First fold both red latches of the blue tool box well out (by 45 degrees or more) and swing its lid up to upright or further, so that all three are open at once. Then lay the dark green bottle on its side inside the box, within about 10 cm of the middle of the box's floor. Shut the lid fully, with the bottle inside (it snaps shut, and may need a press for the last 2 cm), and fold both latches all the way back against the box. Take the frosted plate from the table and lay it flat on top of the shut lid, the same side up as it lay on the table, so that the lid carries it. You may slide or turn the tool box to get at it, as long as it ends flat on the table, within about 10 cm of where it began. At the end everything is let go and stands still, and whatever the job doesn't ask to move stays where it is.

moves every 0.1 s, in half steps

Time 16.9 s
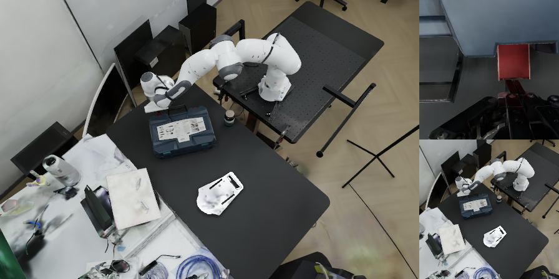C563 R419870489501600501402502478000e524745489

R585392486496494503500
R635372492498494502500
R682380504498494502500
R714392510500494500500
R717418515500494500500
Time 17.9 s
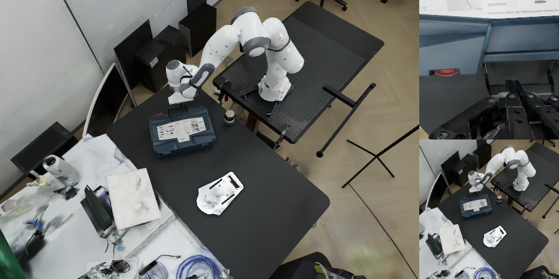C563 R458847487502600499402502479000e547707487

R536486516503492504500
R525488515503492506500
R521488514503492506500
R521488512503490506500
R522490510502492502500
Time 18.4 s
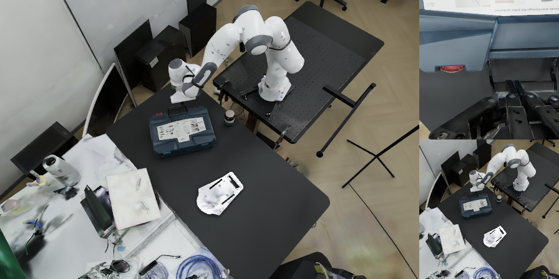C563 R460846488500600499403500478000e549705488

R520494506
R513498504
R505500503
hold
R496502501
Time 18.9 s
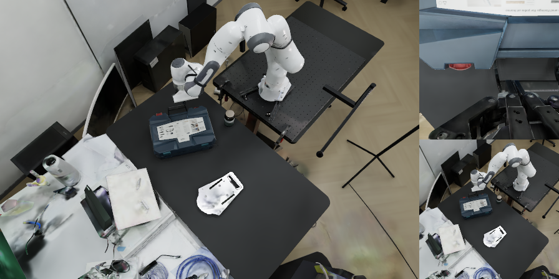C563 R463845489500600500403500475000e551703488

R496502501
R496502499
R496502499
R496502499
R496502499
R496502499
R496502499
R509508502
R522512506
R552524514
R578536522
R592542521
R593542517
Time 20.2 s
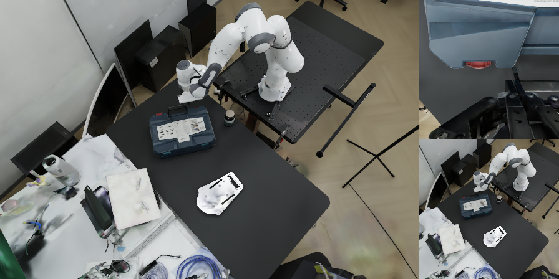C563 R469850493501600502403502475000e551703488

R574536506
R553530500
R531522494494502503500
R517518495494502503500
R509522494
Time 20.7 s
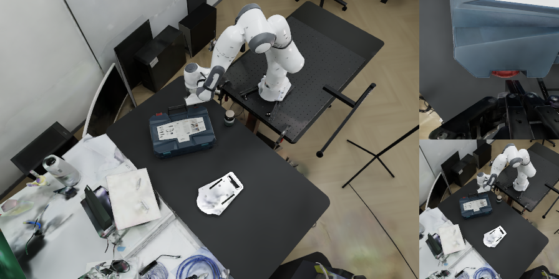C563 R479856493500600502403501475000e551703488

R507526495
R506528497
R506528497
R503524495
R503522495
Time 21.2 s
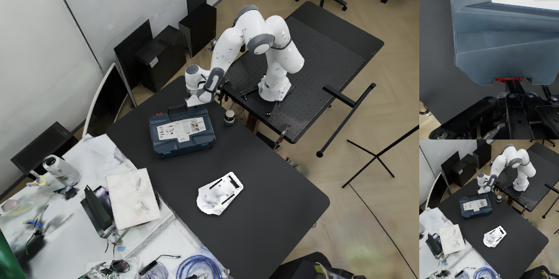C563 R480859493500600502403501475000e550704487

R501518496
R500518498
R498518498
R498518498
R496520499
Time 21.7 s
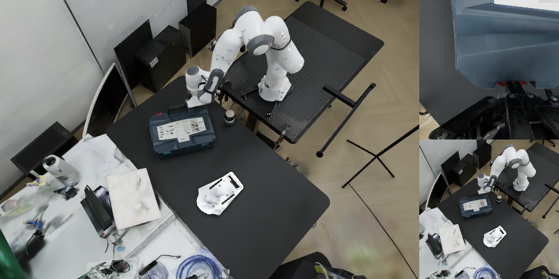C563 R480861492500600502403501475000e549705487

R496520499
R496522499
R494524499
R494526499
R494530501
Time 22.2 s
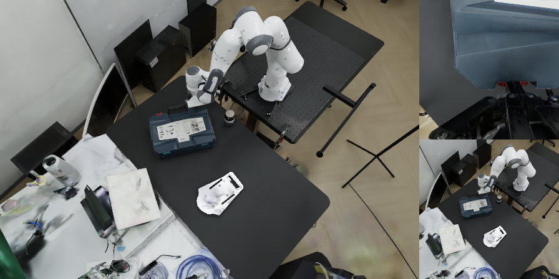C563 R480861493500600501403500475000e548705487

R493532505
R494534509
R493536516
R492538520
R492542522
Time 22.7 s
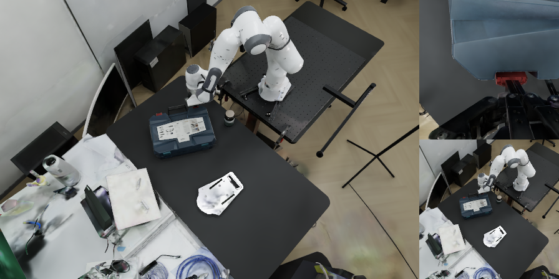C563 R479862496499600501403500475000e547706488

R492544520
R493546516
R494546511
R495544507
R497544505
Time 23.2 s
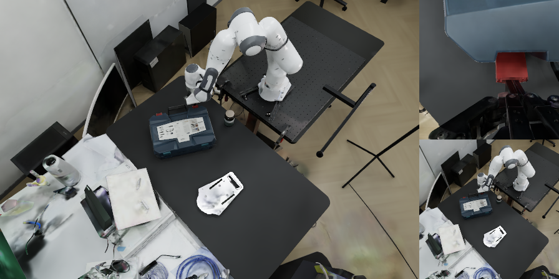C563 R477867502499600502403500475000e543709490

R498540500
R498538498
R498522492
R500508490
R493468483477502494540
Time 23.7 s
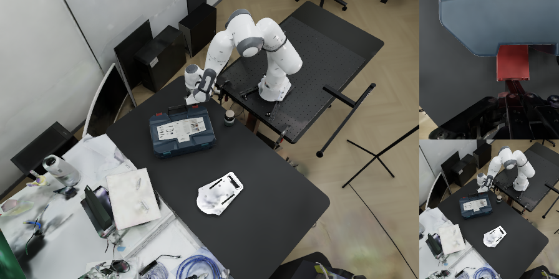C563 R477869503500600502403500475001e541711492

R483434477459502490540
R466410470444502486540
R447394467439502487540
R448412471447502492535
R458440471458500494526
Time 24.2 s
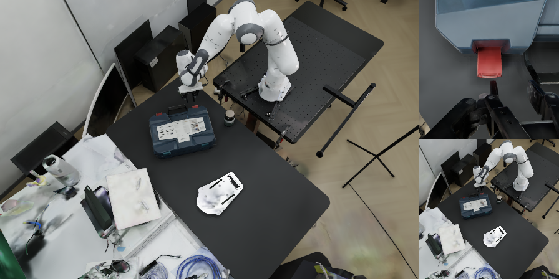C563 R470856501507597476403501475040e543706504

R478474472473500495517
R490494471483500495509
R497502476489502498500
R498504480491502498500
R497506484491502498500
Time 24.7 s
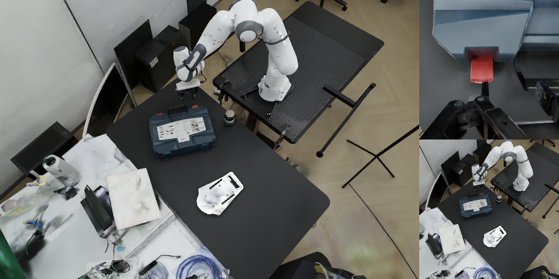C563 R469853499508595470403500474054e543705506

R498506488493502497500
R497504493494502499500
R497504496
hold
hold
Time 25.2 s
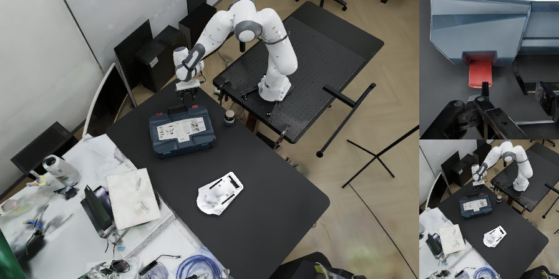C563 R468854498509594467403500476054e542706507

hold
hold
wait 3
R504520479
R508540458
R510554455
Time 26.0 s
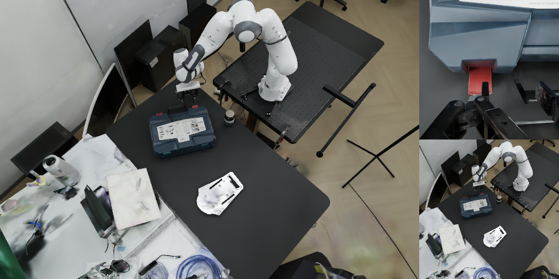C563 R469855495509593465403500476054e541707507

R507562462
R503554475
R499544484505500503500
R496528489505500503500
R494516491505500503500
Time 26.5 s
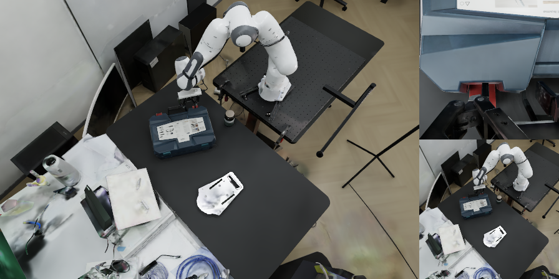C563 R471864489510593465403501475054e537711505

R493508495505500503500
R493504495505500503500
R495504497505500503460
R495504497505500503460
R495506497505500503460
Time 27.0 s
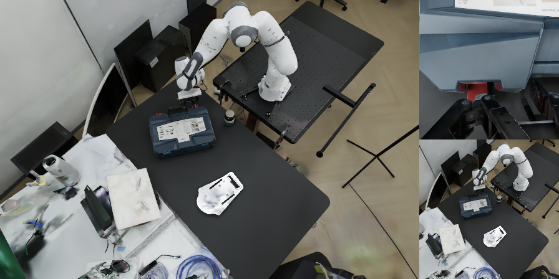C563 R471864489510593465403501475042e537712505

R497506496505500503460
R497504496505500503466
R499504496504500501470
R499504496504500501470
R499504496504500501470
R499504496
R499504496
R499504496
R499504496
R500494498
R498486498507500503490
R500476498509500502490
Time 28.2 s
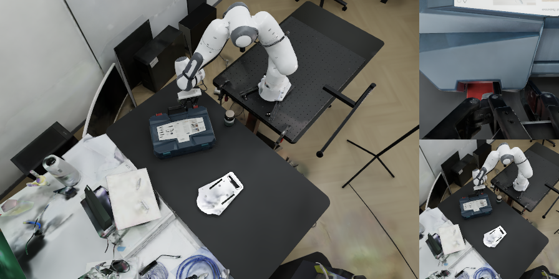C563 R471864489509593466403501475030e537712504

R499466496511500504490
R501450496513500504490
R505434493515502503490
R508412488519502504490
R513392483519502504490
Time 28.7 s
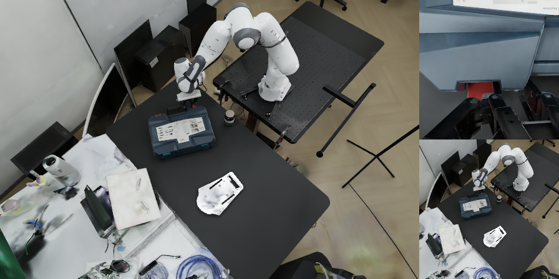C563 R469862488508596472403501474030e539710501

R518374476522502506490
R521366470524504508490
R527366462526502507490
R532368455526502507490
R535368447526502509490
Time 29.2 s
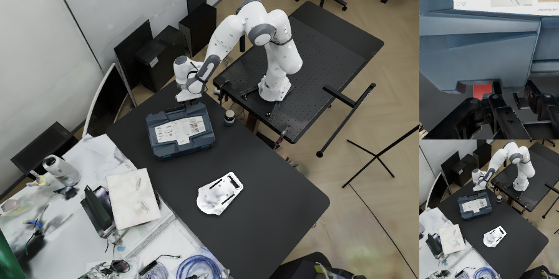C563 R469842482503599490403501474029e554699495

R539370439526502507490
R542374431526502507490
R545378426526504507490
R546386422526502507490
R548394420526502507490
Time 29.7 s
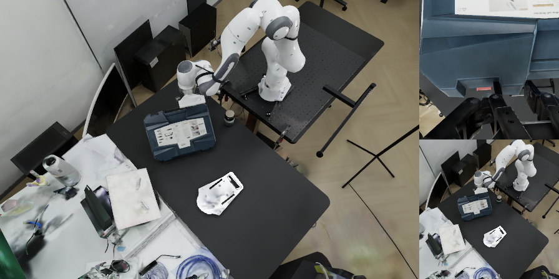C563 R472825471498600506403499474029e566692494

R547404416527502505490
R544412412529502505490
R542420410529502505490
R541428407532502506490
R540438401532502506490
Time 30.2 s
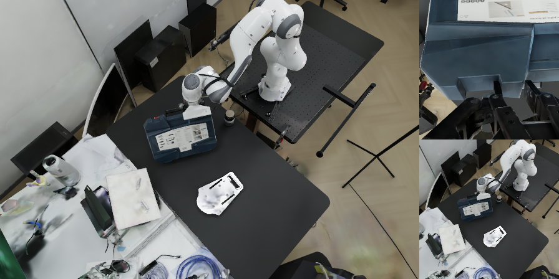C563 R479809451493597524403499475029e573690491

R540446399534500506490
R534458402534502506490
R531468405534502506490
R526476403534502508490
R526484401534502508490
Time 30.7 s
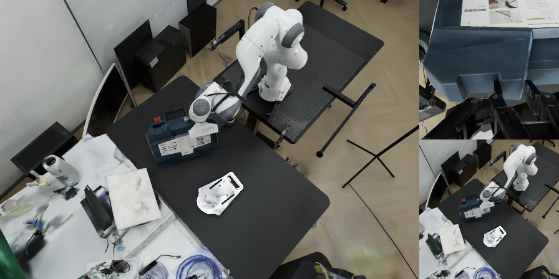C563 R485802434489591539403500474028e574693482

R524492404532502508490
R520498404532502506490
R515504418528502507490
R511508429525502505490
R506510446521504504490
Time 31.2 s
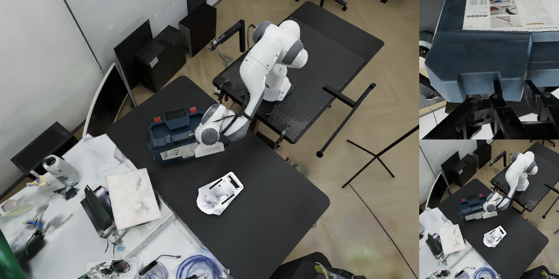C563 R490801416486583553404500474028e573703467

R500510459517504505490
R495510476511502504490
R490508490507502503490
R487506498
R486506503
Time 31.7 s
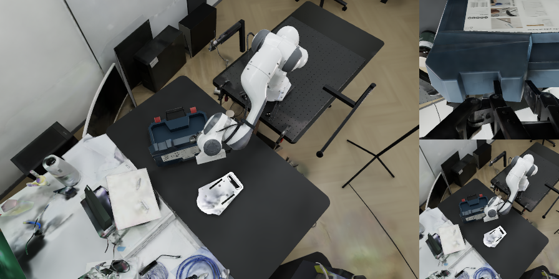C563 R492801411485580558403501474028e572708460

R487506505
R487506505
R487506505
R487506505
R487506507
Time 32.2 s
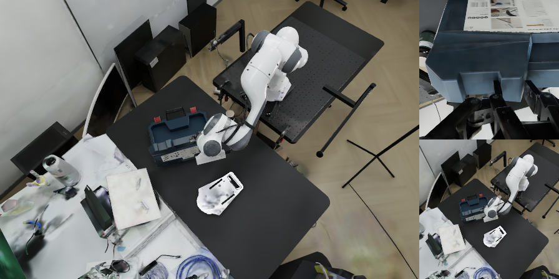C563 R492801410485580559403501474028e572708460

R487506507
R489506508
R489506508
R489506508
R489506508
R494500509
R496496511498502500490
R493492526496502499490
R489490539491502498490
R484490556487502496490
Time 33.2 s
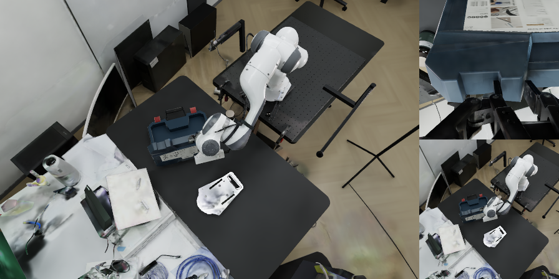C563 R490801411486580558403500475028e571708461

R485488568483500495490
R486490578480498494490
R491492581480498494490
R495496578480496494490
R500500573482496493490
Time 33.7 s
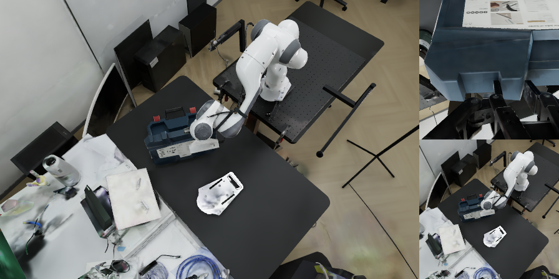C563 R485800421488585551403501476028e571702469

R504502562485496495490
R508502551487496496490
R511502537489498496490
R515502526491498498490
R518500517493498497525
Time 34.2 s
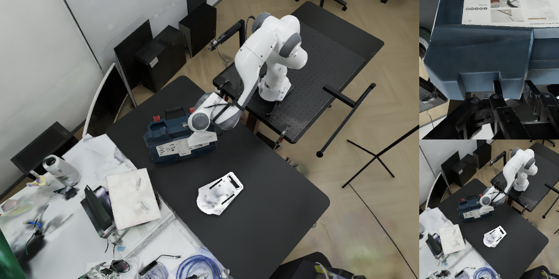C563 R484801427489587548403501476028e571699473

R517500515493498497525
R519500513493498497526
R519498513493498497519
R518492511493498497511
R518488507
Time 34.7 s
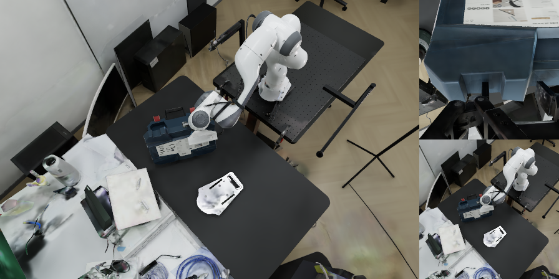C563 R484802429489588546403501476053e572697475

R515490503
R510496500
R504502499
R500504498
R498504498
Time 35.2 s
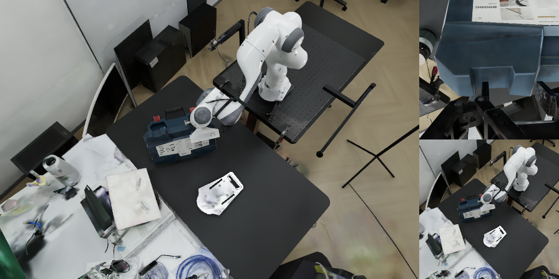C563 R486800429490589544403501475053e573695477

R495504497
R493502497
R491488496500494502500
R491474496498490502500
R490444502498490502500
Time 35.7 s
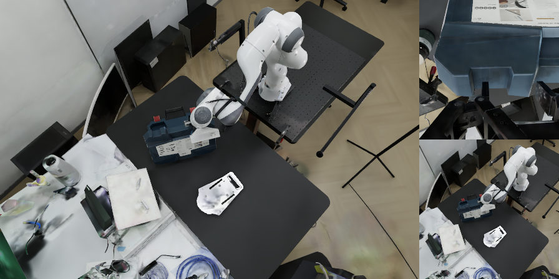C563 R486800429489589544404501473053e573695478

R490418510500492502500
R487426551495490485530
R490446587494486467530
R500492618482480448528
R512534636471476436520
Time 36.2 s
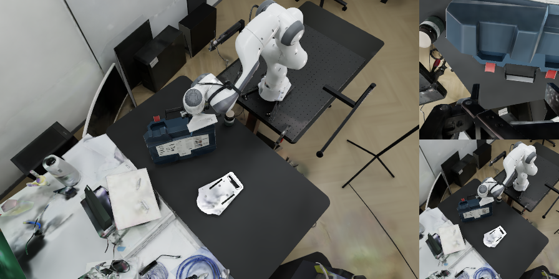C563 R484791436496592538407511465073e574692484

R533570630460470432511
R550588613453468434500
R563608584447466439500
R571618564446464443500
R573630553447464447500
